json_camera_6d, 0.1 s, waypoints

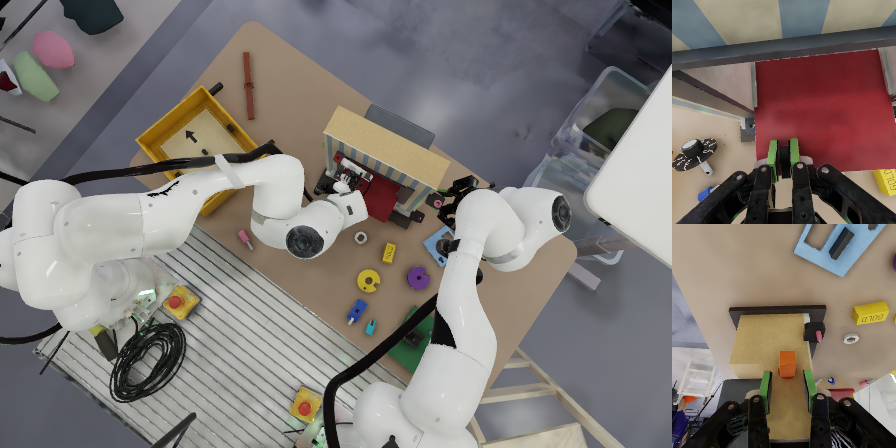R 262 -59 1124, -46 -12 88, -46 88 -12, 32. L 28 -84 1135, 25 -34 90, 88 46 -7, 10. Camera 1267, 0 -14 -99
{"right": {"position": [0.262, -0.059, 1.124], "rotation": [0.761, 0.457, 0.461, -0.457, 0.882, -0.120], "gripper": 0.032}, "left": {"position": [0.028, -0.084, 1.135], "rotation": [0.392, -0.818, -0.421, 0.884, 0.461, -0.072], "gripper": 0.010}}

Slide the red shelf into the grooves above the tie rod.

{"right": {"position": [0.262, -0.059, 1.124], "rotation": [0.759, 0.463, 0.457, -0.464, 0.878, -0.119], "gripper": 0.032}, "left": {"position": [0.028, -0.086, 1.135], "rotation": [0.397, -0.820, -0.411, 0.883, 0.464, -0.072], "gripper": 0.000}}
